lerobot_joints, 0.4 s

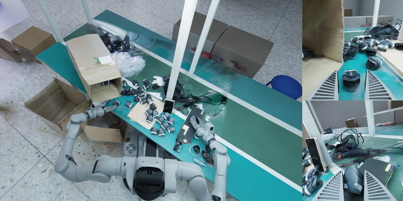R joints -125 -24 39 -133 45 -40 26, 461 -332 83, 86 35 -38, 27 -93 -24, 49. L joints 102 62 -11 -90 -46 7 -45, 568 351 67, 71 -58 -40, -64 -76 -2, 66. Camera -160 -4 1347, 52 2 -85, 6 -100 2
{"right_j1.pos": -125.5, "right_j2.pos": -24.0, "right_j3.pos": 38.9, "right_j4.pos": -132.9, "right_j5.pos": 44.7, "right_j6.pos": -39.9, "right_j7.pos": 26.5, "right_grip.pos": 41, "left_j1.pos": 102.1, "left_j2.pos": 62.3, "left_j3.pos": -10.5, "left_j4.pos": -90.1, "left_j5.pos": -45.9, "left_j6.pos": 7.3, "left_j7.pos": -44.8, "left_grip.pos": 55}

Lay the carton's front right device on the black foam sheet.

{"right_j1.pos": -125.8, "right_j2.pos": -23.6, "right_j3.pos": 36.6, "right_j4.pos": -130.7, "right_j5.pos": 42.0, "right_j6.pos": -36.2, "right_j7.pos": 27.4, "right_grip.pos": 38, "left_j1.pos": 93.7, "left_j2.pos": 58.1, "left_j3.pos": -1.9, "left_j4.pos": -84.2, "left_j5.pos": -41.9, "left_j6.pos": 3.7, "left_j7.pos": -45.0, "left_grip.pos": 57}
